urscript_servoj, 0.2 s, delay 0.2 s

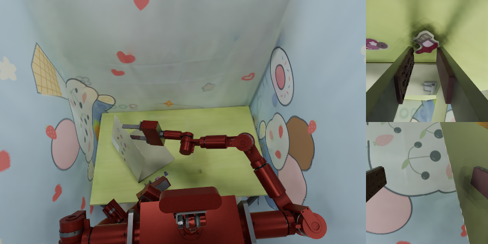R joints -162 -114 154 -61 -57 11 -90, 481 257 282, 24 96 -14, -3 -14 -99, 94. L joints 57 99 141 110 21 -131 -67, 296 195 23, 50 31 -81, -53 85 0, 24. Camera -98 20 1218, 55 -3 -84, -7 -100 -1
servoj([-2.8211, -1.9972, 2.6875, -1.0702, -1.0009, 0.1969, -1.5780]) # right
rq_move(0) # right
servoj([0.9926, 1.7285, 2.4562, 1.9245, 0.3618, -2.2819, -1.1618]) # left
rq_move(191) # left

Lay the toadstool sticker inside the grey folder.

servoj([0.9655, 1.7444, 2.4437, 1.9474, 0.3692, -2.3279, -1.1351]) # left
rq_move(214) # left
